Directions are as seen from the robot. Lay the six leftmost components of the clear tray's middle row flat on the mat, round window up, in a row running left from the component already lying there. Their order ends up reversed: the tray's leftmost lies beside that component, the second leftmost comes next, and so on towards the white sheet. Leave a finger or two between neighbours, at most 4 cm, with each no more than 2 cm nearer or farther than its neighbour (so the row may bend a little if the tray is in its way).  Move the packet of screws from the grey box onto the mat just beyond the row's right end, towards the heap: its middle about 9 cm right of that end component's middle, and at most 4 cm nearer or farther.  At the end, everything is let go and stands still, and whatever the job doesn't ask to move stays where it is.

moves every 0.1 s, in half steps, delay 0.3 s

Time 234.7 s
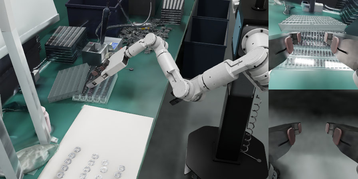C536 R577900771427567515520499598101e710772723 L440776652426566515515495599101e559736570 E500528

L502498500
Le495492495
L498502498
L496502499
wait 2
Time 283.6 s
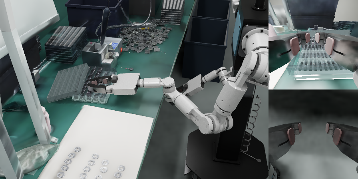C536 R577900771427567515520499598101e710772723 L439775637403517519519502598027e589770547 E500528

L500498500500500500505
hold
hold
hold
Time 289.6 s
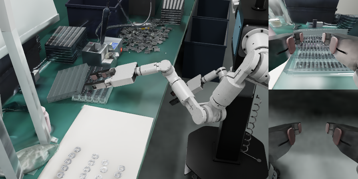C536 R576900771427567515519499598101e710772723 L439772643409537517519500598081e581763559 E500528

L500496512498500490521
L501496514500500490505
L501496514502500491500
L502496512501498494500e475474507
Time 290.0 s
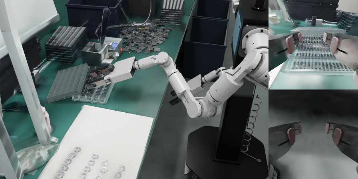C536 R576900771427567515520499598101e710772723 L439772646412544516517499598102e575757563 E500528

L502498512501498494500e472472503
L500496510499500494500
L499498506
L501498506501500496500
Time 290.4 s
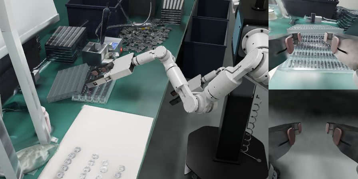C536 R576900771427567515520499598101e710772723 L440772649415549516517497598100e572753566 E500528

L503502506e485486497
L503500506e485486495
L502500502498500498500
L503500504
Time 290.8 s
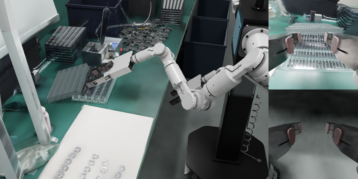C536 R576900771427567515520499598101e710772723 L440772650416552516517495599099e569750567 E500528

L500500502500500498500
L503502504501500496500
L503500504
L503500504
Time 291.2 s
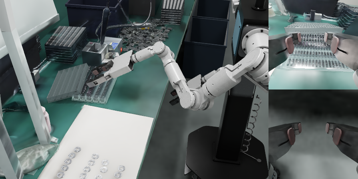C536 R576900771427567515520499598101e710772723 L441773651417554516516496599099e568748567 E500528

L503502504500500498500e489488498
L500504502e487488496
L498500500
L502504498
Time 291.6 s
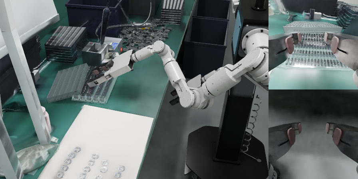C536 R576900771427567515519499598101e710772723 L442773652418555516516495599100e567748568 E500528

L502504500
hold
hold
hold
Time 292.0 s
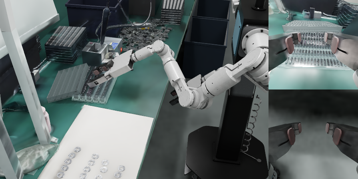C536 R576900771427567515520499598101e710772723 L442773651418556516516496599100e566747567 E500528

hold
hold
hold
hold
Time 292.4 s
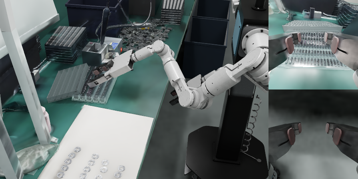C536 R576900771427567515520499598101e710772723 L442773651418556516516496599100e566747567 E500528

hold
hold
hold
hold
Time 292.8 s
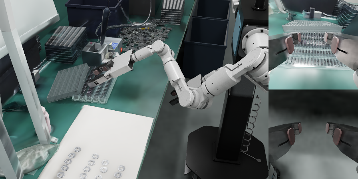C536 R576900771427567515520499598101e710772723 L442773651418556516516496599100e566747567 E500528

hold
hold
hold
hold
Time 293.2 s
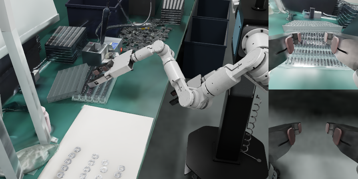C536 R576900771427567515520499598101e710772723 L442773651418556516516496599100e566747567 E500528

hold
hold
hold
hold
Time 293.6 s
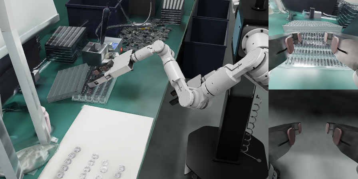C536 R576900771427567515520499598101e710772723 L442773651418556516516496599100e566747567 E500528

hold
hold
hold
hold
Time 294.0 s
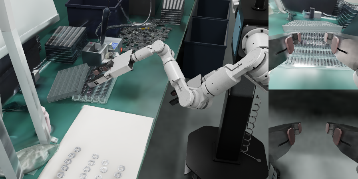C536 R576900771427567515520499598101e710772723 L442773651418556516516496599100e566747567 E500528

hold
hold
hold
hold
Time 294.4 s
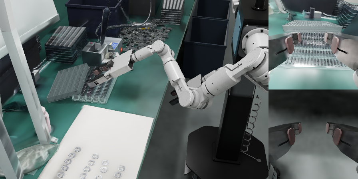C536 R576900771427567515520499598101e710772723 L442773651418556516516496599100e566747567 E500528

hold
hold
hold
hold
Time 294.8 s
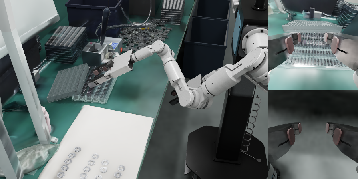C536 R576900771427567515520499598101e710772723 L442773651418556516516496599100e566747567 E500528

hold
hold
hold
hold
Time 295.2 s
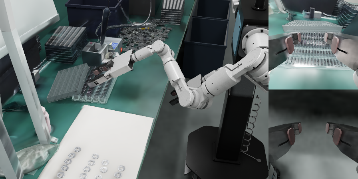C536 R576900771427567515520499598101e710772723 L442773651418556516516496599100e566747567 E500528

hold
hold
hold
hold
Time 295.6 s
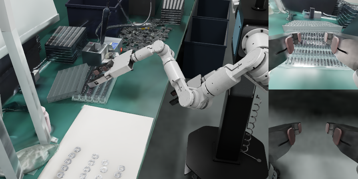C536 R576900771427567515520499598101e710772723 L442773651418556516516496599100e566747567 E500528

hold
hold
hold
hold
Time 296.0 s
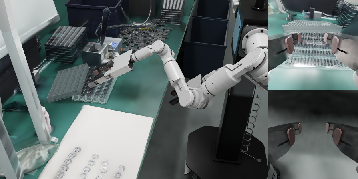C536 R576900771427567515520499598101e710772723 L442773651418556516516496599100e566747567 E500528

hold
hold
hold
hold
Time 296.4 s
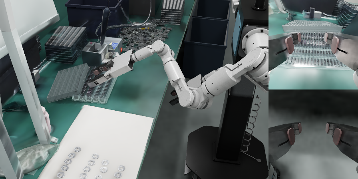C536 R576900771427567515520499598101e710772723 L442773651418556516516496599100e566747567 E500528

hold
hold
hold
hold
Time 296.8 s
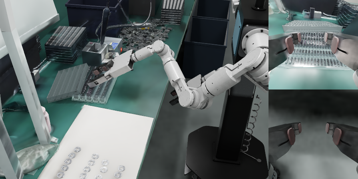C536 R576900771427567515520499598101e710772723 L442773651418556516516496599100e566747567 E500528

hold
hold
hold
hold
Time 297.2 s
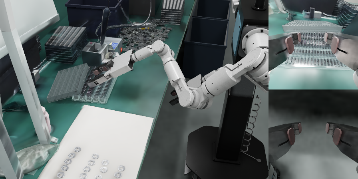C536 R576900771427567515520499598101e710772723 L442773651418556516516496599100e566747567 E500528

hold
hold
hold
hold
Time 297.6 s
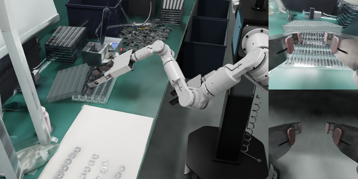C536 R576900771427567515520499598101e710772723 L442773651418556516516496599100e566747567 E500528

hold
hold
hold
hold
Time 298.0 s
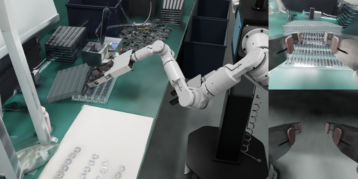C536 R576900771427567515520499598101e710772723 L442773651418556516516496599100e566747567 E500528

hold
hold
hold
hold
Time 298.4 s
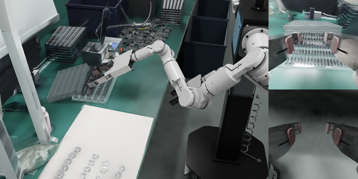C536 R576900771427567515520499598101e710772723 L442773651418556516516496599100e566747567 E500528

hold
hold
hold
hold
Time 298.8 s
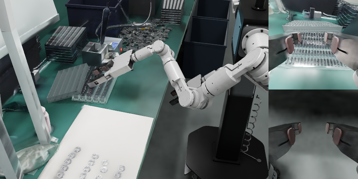C536 R576900771427567515520499598101e710772723 L442773651418556516516496599100e566747567 E500528

hold
hold
hold
hold
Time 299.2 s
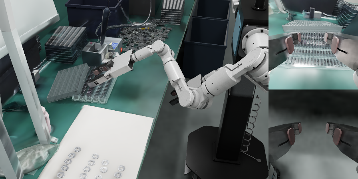C536 R576900771427567515520499598101e710772723 L442773651418556516516496599100e566747567 E500528

L499502494
L498504492
L498504492
L499506496
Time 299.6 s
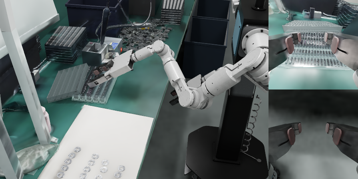C536 R576900771427567515520499598101e710772723 L442774651418556515516496599100e566747567 E500528

L500508498
L500506500
L500506500
L500506500
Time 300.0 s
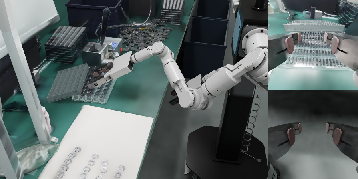C536 R576900771427567515520499598101e710772723 L441775650418555515516496599100e567747566 E500528

L500506500
hold
L498502500
L496502501
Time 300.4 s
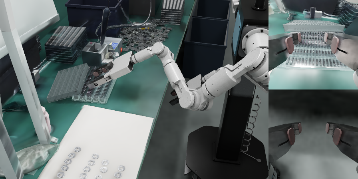C536 R576900771427567515520499598101e710772723 L441775650418555516516496599101e567748566 E500528

L496502501
L496502501
L496504501
L496502501
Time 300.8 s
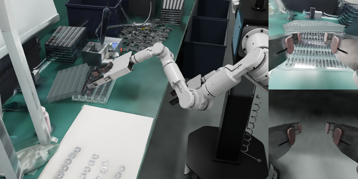C536 R576900771427567515519499598101e710772723 L440775650418555516517496599101e567748566 E500528

L496502501
L494502501
L496502501
hold
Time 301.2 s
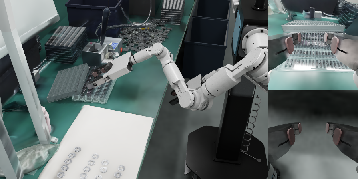C536 R576900771427567515519499598101e710772723 L439776651418555516517496599101e567747566 E500528

L498502500
hold
hold
hold
hold
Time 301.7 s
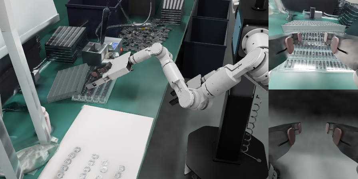C536 R576900771427567515519499598101e710772723 L439776651418555516516496599101e566747566 E500528

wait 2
L502500502
L504500501
L500496502
L496490503
L495488505
L495488505
L502492502
L508494498
L508496500
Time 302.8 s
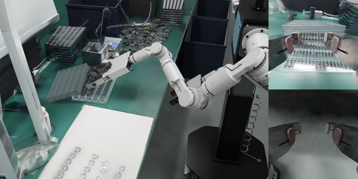C536 R576900771427567515519499598101e710772724 L439776651418556515516496599101e566746567 E500528

L508496500
L508498500
L506498501
L504500499
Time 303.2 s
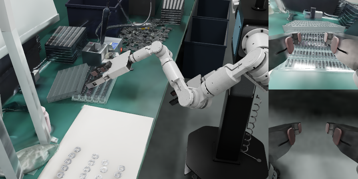C536 R576900771427567515519499598101e710772723 L440774650418556515515496599101e566746567 E500528

L504502499
L506504499
L504502499
L502502502
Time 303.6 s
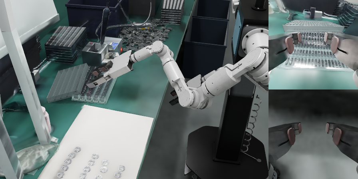C536 R576900771427567515519499598101e710772723 L441774651418556515516496599101e566746567 E500528

L502504502
L500506500
L500506500
hold
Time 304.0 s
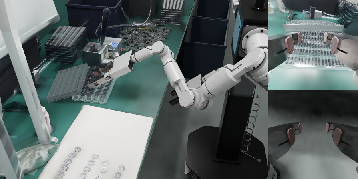C536 R576900771427567515519499598101e710772723 L441775650418556515516496599101e567747567 E500528

L500504500
L500506500
L500506500
L500504500
hold
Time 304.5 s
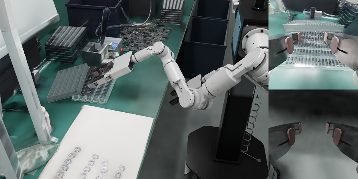C536 R576900771427567515519499598101e710772723 L441775651418555515516496599101e567747567 E500528

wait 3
L498504502
L494504503
L494504503
L494504501
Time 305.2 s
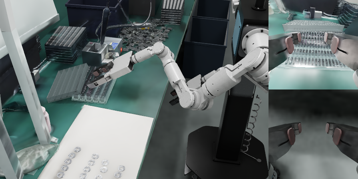C536 R576900771427567515519499598101e710772723 L441775651418555516516496599101e567747567 E500528

L492502502
L492502502
L496502501
hold
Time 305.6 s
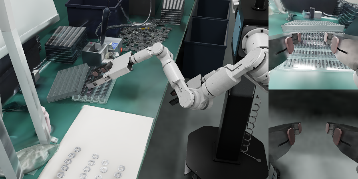C536 R576900771427567515519499598101e710772724 L439776652418554516517497599101e567747567 E500528

L502500500
L504498499
hold
hold
L498502500
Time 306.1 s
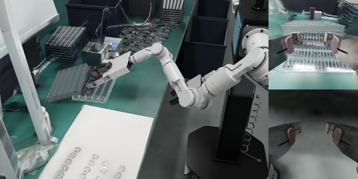C536 R576900771427567515519499598101e710772724 L439776652418555516516496599101e567747567 E500528

L496502501
hold
hold
L502500500
L504498499
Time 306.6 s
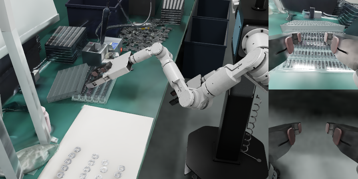C536 R576900771427567515519499598101e710772724 L439776652418555516516496599101e567747567 E500528

hold
hold
L498502500
L496502503
hold
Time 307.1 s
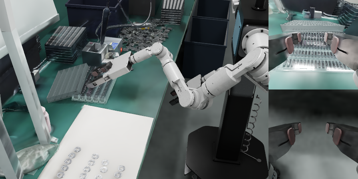C536 R576900771427567515519499598101e710772724 L439776652418555516516496599101e567747567 E500528

hold
L502500500
L504498497
L504498499
hold
L498502500
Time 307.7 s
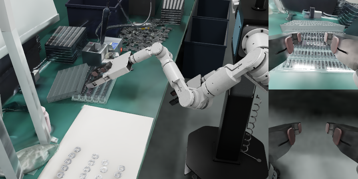C536 R576900771427567515519499598101e710772724 L439776652418555516516496599101e567747567 E500528

L496502501
hold
hold
hold
L502500500
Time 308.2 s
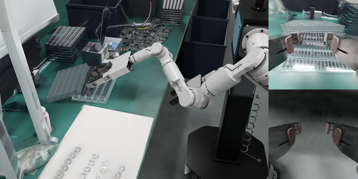C536 R576900771427567515519499598101e710772724 L439776652418555516516496599101e567747567 E500528

L504498497
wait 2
L498500500
L496502501
hold
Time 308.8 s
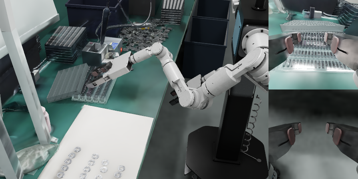C536 R576900771427567515519499598101e710772724 L439776652418555516516496599101e567747567 E500528

hold
hold
L502500500
L504498499
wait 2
L498502500
L496504501
hold
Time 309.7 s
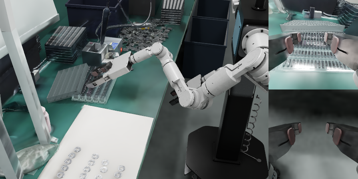C536 R576900771427567515519499598101e710772724 L439776652418555516516496599101e567747567 E500528

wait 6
L500500500
L502498498
L498494498
L494490501
L493486503
L492486502
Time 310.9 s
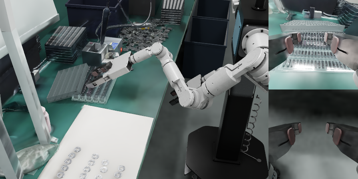C536 R576900771427567515519499598101e710772724 L439776652418555516516496599101e566746567 E500528

L494486489499500504477
L496484478500500508477
L497486476500502510500
L499490476500502510500
